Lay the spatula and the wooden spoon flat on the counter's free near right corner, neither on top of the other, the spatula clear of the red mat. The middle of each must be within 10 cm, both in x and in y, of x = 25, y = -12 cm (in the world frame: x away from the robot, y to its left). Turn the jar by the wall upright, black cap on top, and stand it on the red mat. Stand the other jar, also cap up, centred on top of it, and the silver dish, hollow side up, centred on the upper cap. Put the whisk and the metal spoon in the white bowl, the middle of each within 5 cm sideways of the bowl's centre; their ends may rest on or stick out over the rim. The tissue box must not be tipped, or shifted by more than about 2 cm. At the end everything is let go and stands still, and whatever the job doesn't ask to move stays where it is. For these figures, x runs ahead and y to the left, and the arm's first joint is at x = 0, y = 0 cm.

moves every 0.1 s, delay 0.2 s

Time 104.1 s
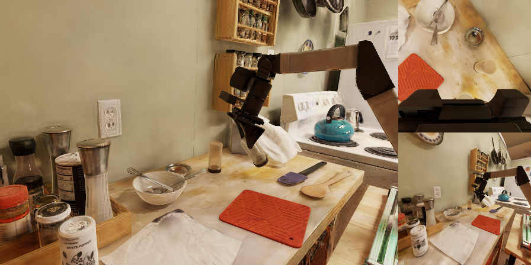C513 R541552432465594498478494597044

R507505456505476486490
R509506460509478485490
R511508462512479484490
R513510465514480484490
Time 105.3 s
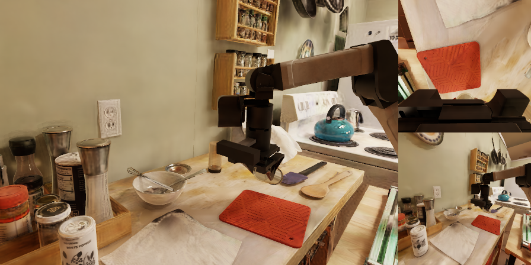C513 R544560391507599514423497564044

R512506478518479487490
R511506478518479488490
R510505479518479489490
R509509485516482491490
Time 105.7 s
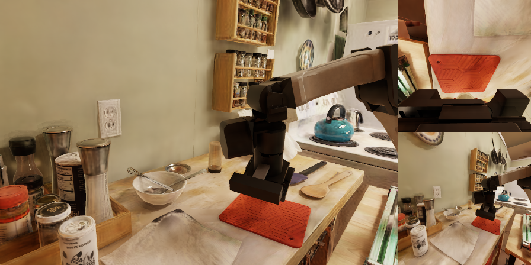C513 R546563382514595528413498549044

R508511491514485492490
R506512497511489494490
R503508501509492496490
R501507503506494498490
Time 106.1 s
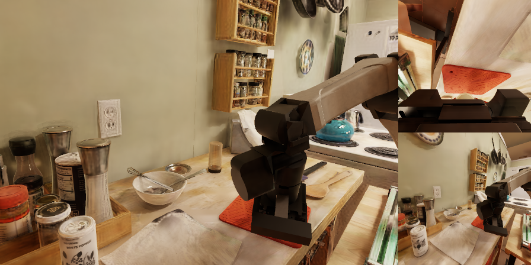C513 R548567374516588545405501531044

R499507504504495500490
R499508502502496501490
R498510501502496501490
R497511500501496501490
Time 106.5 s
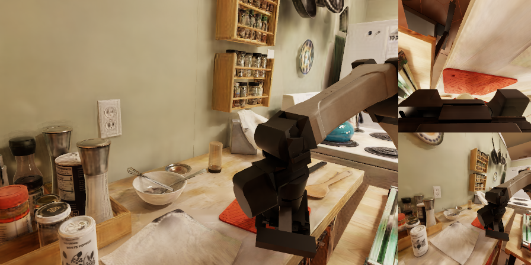C513 R549569374518585549404503529044

R497511500501496501490
R497510500501496501490
R497507500501496502490
R497504500501496502490
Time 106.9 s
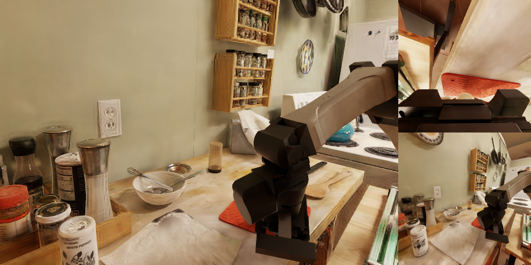C513 R549572374518585550404504528044

R498502500501496501490
R498501500501496501490
R498501500501496501490
R498501500501496501490
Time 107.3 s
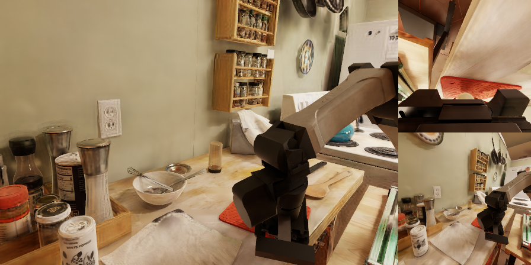C513 R549573374518585550404503528044

R498500500501497501490
R497498500
R497497500
R499497500
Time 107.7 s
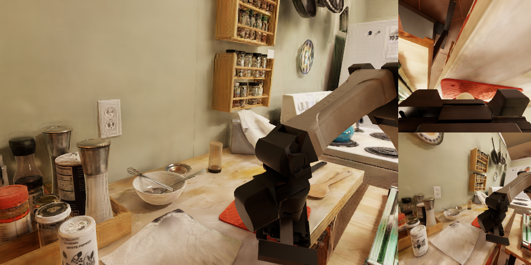C513 R549575374517584551403504526044

R500497500
R500497500
R500497500
R500497500
R500497500500500501531
R500497500500500501531
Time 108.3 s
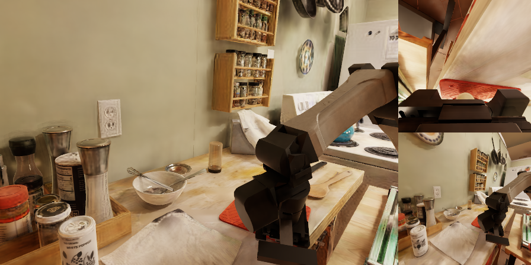C513 R549575375516584551403503525044

R500497500500500501529
R500498499499500501510
R501498498
R500498498
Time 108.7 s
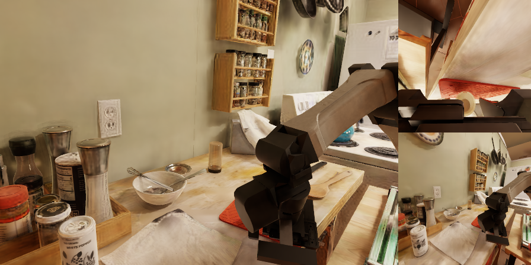C513 R549574375515584552403503525075

R500499498
hold
R500501500494501501500
R500502501489501502500
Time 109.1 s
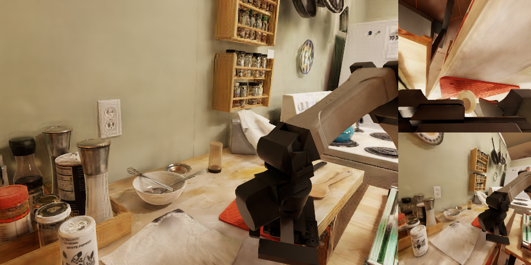C513 R549573375515584552403502524075

R500502502481501504500
R498502502476501506500
R496504504472501507500
R493507502470500508500
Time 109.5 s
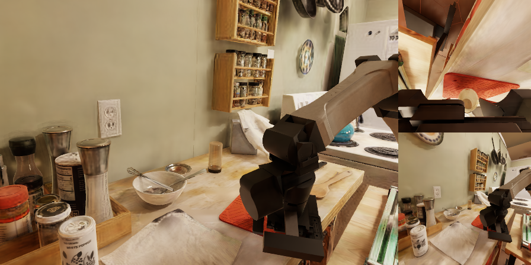C513 R550572375513588545403502523075

R493509498469499508500
R492510496468498508500
R491508494468498508500
R491507495468498508500
